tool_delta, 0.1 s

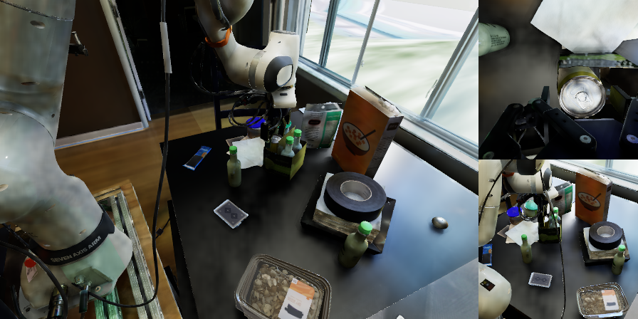R 113 492 669, -1 100 0, 65 1 76, 77. Camera 627, -1 65 76, 100 2 0

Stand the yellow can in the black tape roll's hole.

R500501502500499501486
